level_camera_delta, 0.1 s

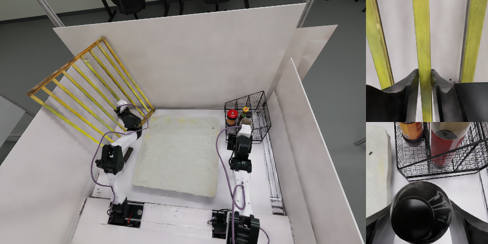R 183 870 384, 17 52 84, 98 0 -20, 65. L -556 798 627, -81 -24 54, 55 2 83, 17. Camera 1064, -12 84 52, 99 14 0

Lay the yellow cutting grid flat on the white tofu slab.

R500500500500500500459 L506420488515506507483
